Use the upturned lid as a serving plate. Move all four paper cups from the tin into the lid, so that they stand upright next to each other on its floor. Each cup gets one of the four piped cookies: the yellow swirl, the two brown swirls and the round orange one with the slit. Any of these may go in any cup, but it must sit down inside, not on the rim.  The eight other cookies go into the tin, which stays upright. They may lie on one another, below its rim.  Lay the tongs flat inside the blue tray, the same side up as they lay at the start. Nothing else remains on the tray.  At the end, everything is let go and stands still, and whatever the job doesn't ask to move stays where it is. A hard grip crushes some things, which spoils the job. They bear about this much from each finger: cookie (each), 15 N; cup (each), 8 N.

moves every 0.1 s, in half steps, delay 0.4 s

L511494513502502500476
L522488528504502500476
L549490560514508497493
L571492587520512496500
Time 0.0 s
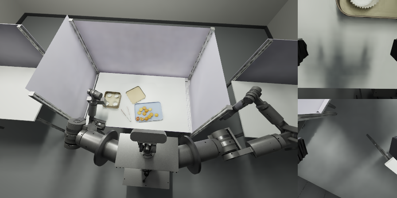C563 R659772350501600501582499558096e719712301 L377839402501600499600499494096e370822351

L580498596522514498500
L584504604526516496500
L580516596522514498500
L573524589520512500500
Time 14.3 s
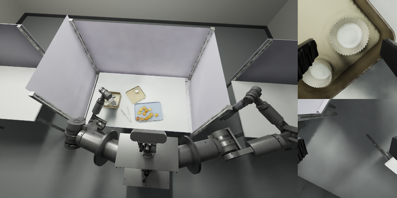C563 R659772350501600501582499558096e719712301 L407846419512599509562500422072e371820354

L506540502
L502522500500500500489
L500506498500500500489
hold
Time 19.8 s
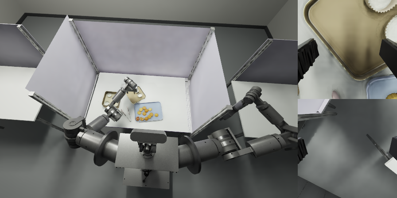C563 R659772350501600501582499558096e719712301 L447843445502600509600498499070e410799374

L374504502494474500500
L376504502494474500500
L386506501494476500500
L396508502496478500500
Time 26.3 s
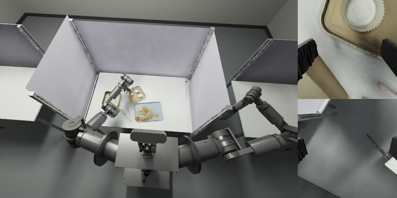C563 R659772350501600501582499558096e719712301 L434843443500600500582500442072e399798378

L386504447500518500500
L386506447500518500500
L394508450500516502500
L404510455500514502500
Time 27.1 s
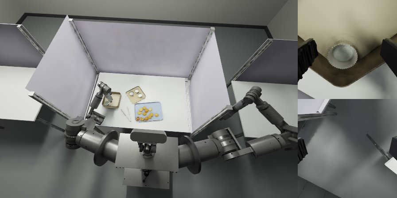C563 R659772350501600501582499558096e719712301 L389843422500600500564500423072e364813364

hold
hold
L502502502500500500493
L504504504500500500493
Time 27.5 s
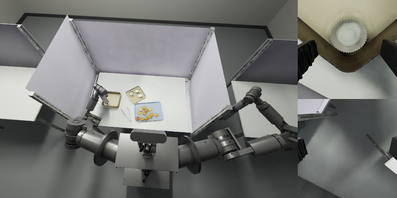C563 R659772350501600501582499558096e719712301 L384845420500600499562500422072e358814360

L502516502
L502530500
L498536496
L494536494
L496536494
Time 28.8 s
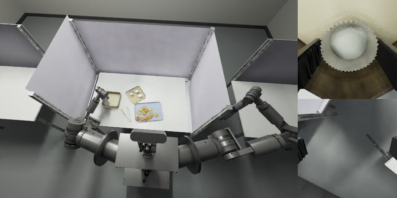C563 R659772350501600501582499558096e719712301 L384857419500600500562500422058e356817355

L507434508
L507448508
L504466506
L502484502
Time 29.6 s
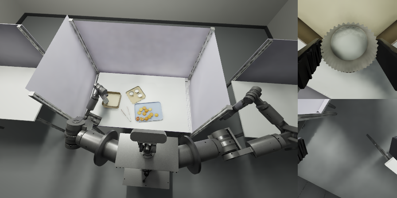C563 R659772350501600501582499558096e719712301 L385843421500600500562500422057e359814361

L529488506500496500500
L561484513500488500500
L590484521500480500500
L610486524500474500500
L620490525500472500500
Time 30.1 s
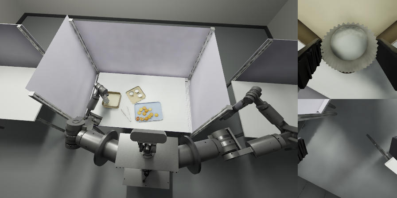C563 R659772350501600501582499558096e719712301 L390842422500600500565500424057e366813364

L624494527502472500500
L624498527500470500500
L626502524500472498500
L626504524500472498500
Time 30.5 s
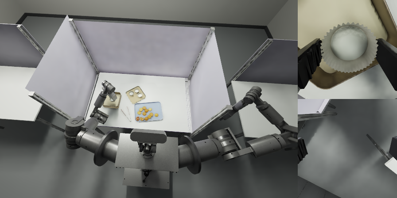C563 R659772350501600501582499558096e719712301 L411840426500600499578500437057e381810369

L624514523500472500500
L620522525500472500500
L598538521500478500500
L577550514500482500500
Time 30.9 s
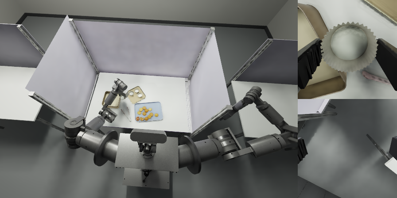C563 R659772350501600501582499558096e719712301 L438840432500600500591500458057e402804372

L540554505500490500500
L510550499
L500536498
L500520500
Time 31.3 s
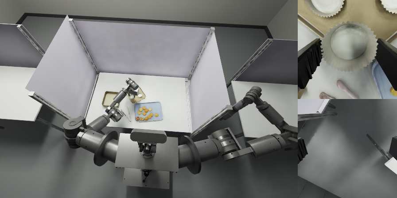C563 R659772350501600501582499558096e719712301 L460849437500600500597500475057e416798373

L500510500500500500508
L498502500500500500508
hold
hold
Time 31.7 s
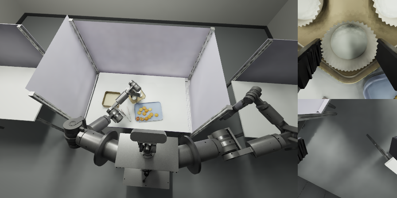C563 R659772350501600501582499558096e719712301 L462857437500600500597500476057e418798372

hold
hold
L500486500
L500472500
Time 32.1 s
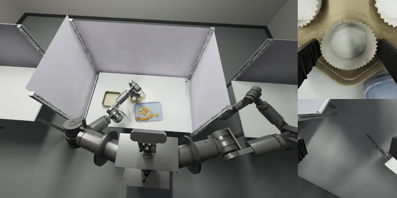C563 R659772350501600501582499558096e719712301 L462857437500600500597500476065e418797372

L509464487500508500485
L516460475500514500485
L534470445500530500495
L548482418500546500500
L555494405500554500500
L558500399500556500500
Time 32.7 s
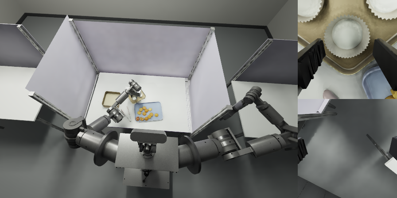C563 R659772350501600501582499558096e719712301 L463850434500600500596500471051e419798370

L551506410500548500500
L544512422500540500500e500518476
L528512448500526500500e493510490
L512512473500512500500
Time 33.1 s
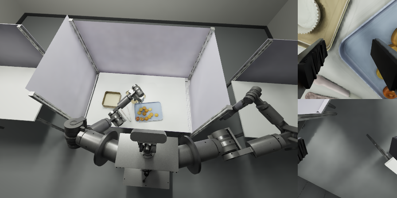C563 R659772350501600501582499558096e719712301 L475847414500600500577500436050e422802363

L507508487
L502502496
hold
hold
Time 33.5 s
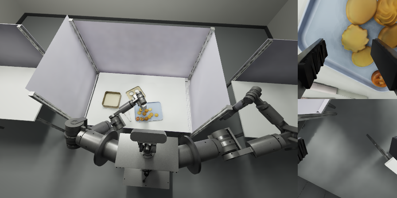C563 R659772350501600501582499558096e719712301 L481850402500600500561500421050e423806359

L500502500500500500506
L500502500500500500506
L502516498500500500496
L502528494500500500495
L500536494
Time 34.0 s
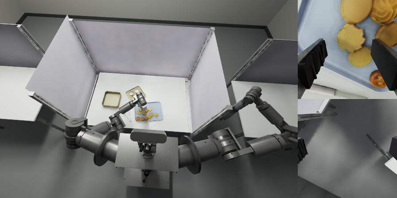C563 R659772350501600501582499558096e719712301 L482850402500600500561500421055e423807358

L500542498e482508503
L498532498e483504509
L496518500
L498508500500500500487
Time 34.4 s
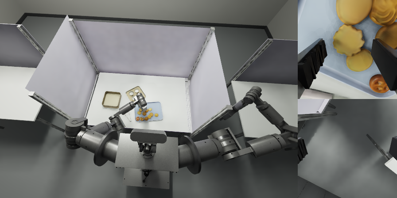C563 R659772350501600501582499558096e719712301 L482855401501600500561500421051e422808357

L500504500500500500487
L500502500
hold
L500490500
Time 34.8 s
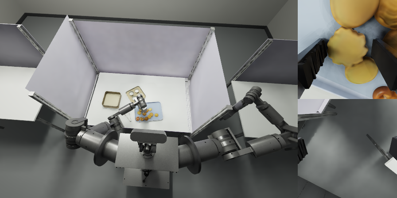C563 R659772350501600501582499558096e719712301 L482860401500600500561500421042e419809357

L500480500e495490516
L500462502e498484522
L498448504
L502460502
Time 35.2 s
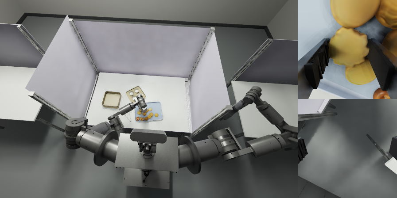C563 R659772350501600501582499558096e719712301 L482859401500600500561500421041e419808358

L502474502
L502486502
L502496500
hold
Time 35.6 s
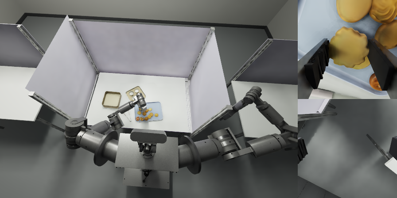C563 R659772350501600501582499558096e719712301 L482851401500600500561500421041e420806361

hold
hold
L488492503
L474484506
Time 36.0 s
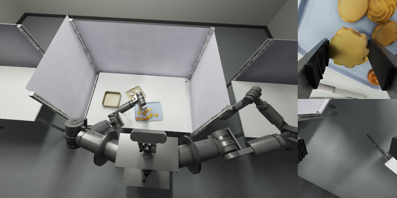C563 R659772350501600501582499558096e719712301 L482849401500600500561500421041e419805362

L443482512
L413478519
L394482524
L384488527
L380494527500496502500
L380496527
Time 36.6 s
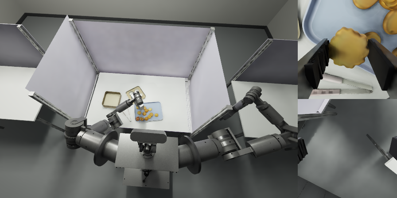C563 R659772350501600501582499558096e719712301 L470844403500600500561500421041e412807363

L380496525
L380498525
L380504527
L384506525
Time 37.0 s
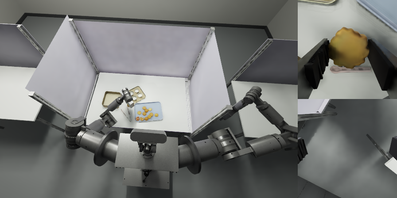C563 R659772350501600501582499558096e719712301 L444842409500600500562500421041e395811365

L409510519
L435514513
L466534507
L492552501
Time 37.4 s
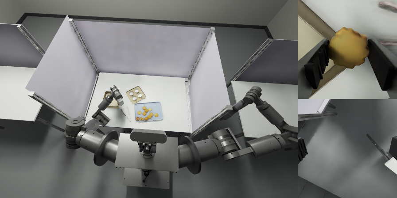C563 R659772350501600501582499558096e719712301 L418842414500600500562500421041e377813365

L496562498
L496568498
L498546496
L498524496
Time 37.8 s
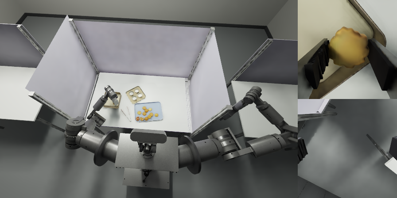C563 R659772350501600501582499558096e719712301 L410849416500600500562500422041e368814363

L500510500500498500505
L500502500500498500505
hold
hold
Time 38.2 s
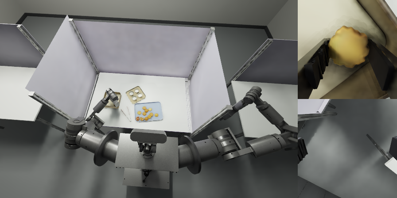C563 R659772350501600501582499558096e719712301 L410860416500600500562500422041e366817359

hold
hold
L500484500
L500470500
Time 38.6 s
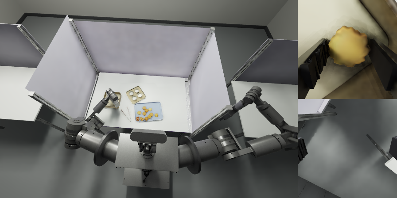C563 R659772350501600501582499558096e719712301 L410859416500600500563500422045e366816359

L500450502
L500432500
L524442494500502498507
L545460488500502498507
L576472476502504500500
L604480464502506500500
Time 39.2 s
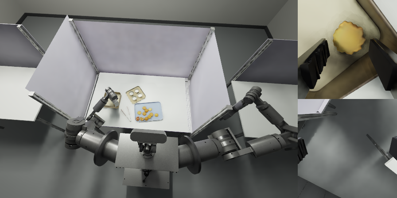C563 R659772350501600501582499558096e719712301 L409849416499600500563500422045e369815362

L615490461500508500500
L615496461500508500500
L615500459500506500500
L615504457500506500500
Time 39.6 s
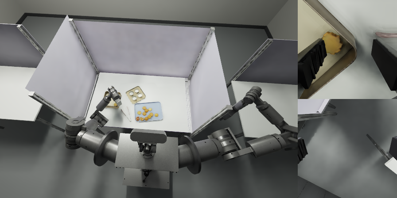C563 R659772350501600501582499558096e719712301 L428842409500600500560500420052e383814364

L615510457500508498500
L615514459500508498500
L602520464
L590526467500504500500
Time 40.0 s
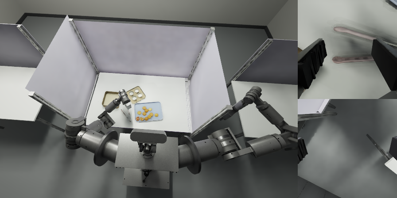C563 R659772350501600501582499558096e719712301 L450843402499600500557500418052e398813362

L558526477
L531522488
L513512493
hold
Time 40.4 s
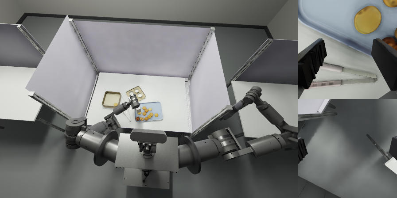C563 R659772350501600501582499558096e719712301 L473847394501600500553500415052e411811359

hold
hold
L500514500
L500528500
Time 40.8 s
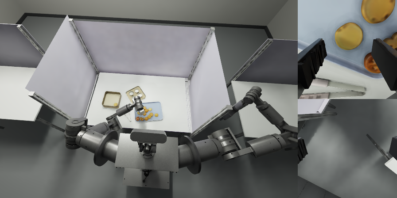C563 R659772350501600501582499558096e719712301 L477850392500600500553500415052e415811357

L498536500
L498542500
L498530500
L498518498
L498508500500502502487
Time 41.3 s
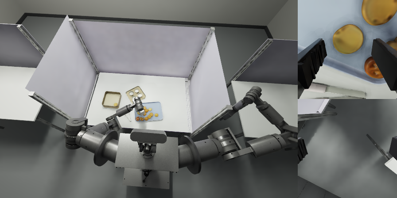C563 R659772350501600501582499558096e719712301 L478855392501600500553500415052e414812356

L498502500500502502487
hold
hold
L500490500
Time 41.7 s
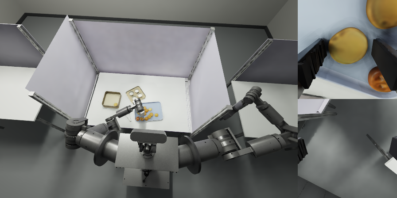C563 R659772350501600501582499558096e719712301 L477860392500600500552500415043e413813355

L500480500
L502462500
L502448500
L502460502
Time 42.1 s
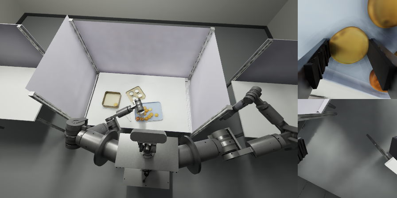C563 R659772350501600501582499558096e719712301 L477859392499600500552500415041e413813355

L502474502
L502486500
hold
hold
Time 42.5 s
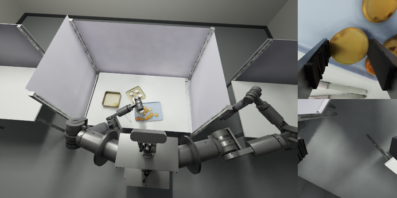C563 R659772350501600501582499558096e719712301 L477851392499600500552500415041e415811357

hold
L488492507
L477484514
L448478530500496500500
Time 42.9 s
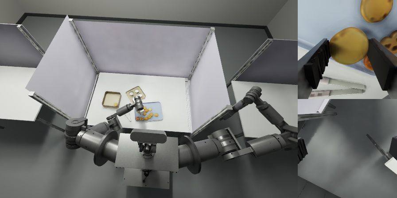C563 R659772350501600501582499558096e719712301 L477849392500600500552500415041e415810358

L421476544
L404482556500494500500
L394486560500492500500
L392490562500494500500
L390494563500494500500
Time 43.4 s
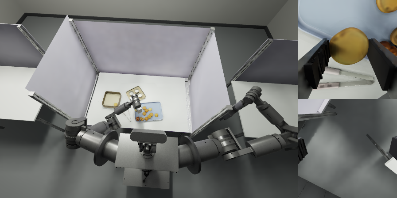C563 R659772350501600501582499558096e719712301 L467844398500600500553500415041e409810361

L390496561500494500500
L390500561500494500500
L390504561500492500500
L392508560500492500500
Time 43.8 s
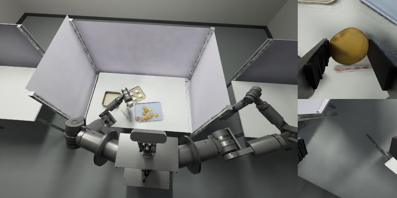C563 R659772350501600501582499558096e719712301 L443842411500600500557500418041e393810367

L413516547
L435522535500496500500
L465540517
L490556503
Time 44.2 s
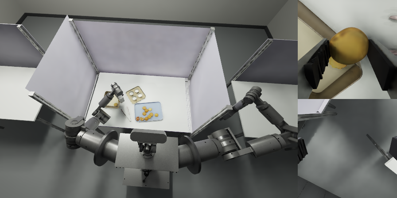C563 R659772350501600501582499558096e719712301 L419843425500600499561499421041e378809371

L498558498
L498554498
L498536498
L498520498
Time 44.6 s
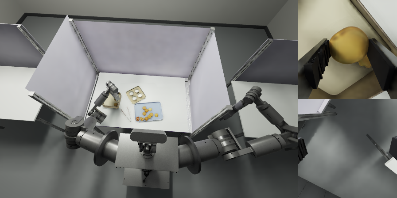C563 R659772350501600501582499558096e719712301 L411851429501600500563499422041e370809370

L500510498500500502505
L500502498500500502505
hold
hold
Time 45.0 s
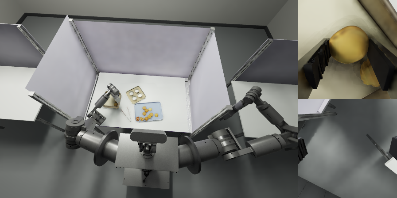C563 R659772350501600501582499558096e719712301 L411860429501600500563499422041e369811367

hold
hold
L500484500
L500468500
